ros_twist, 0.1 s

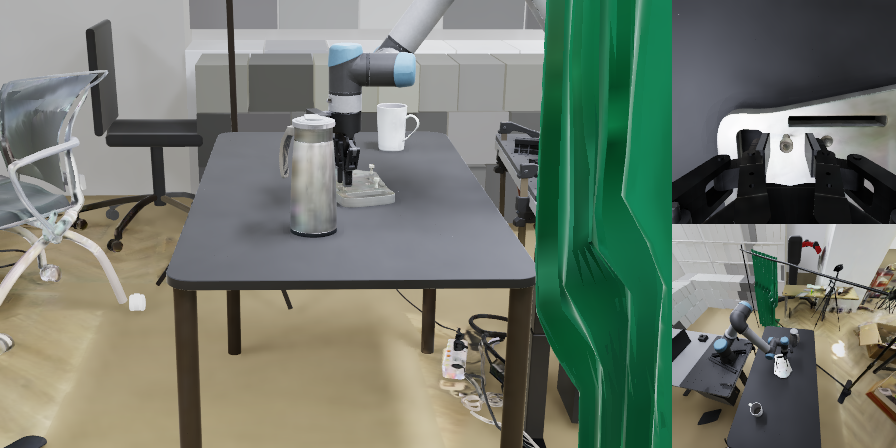R 560 168 54, 0 0 -100, 41 -91 0, 31. Camera 418 2327 614, 7 -95 -30, -100 -8 1

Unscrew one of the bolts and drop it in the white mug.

twist: {linear: {x: 0.000, y: 0.000, z: 0.000}, angular: {x: 0.00, y: 0.00, z: 0.00}}
gripper: {position: 0.000}
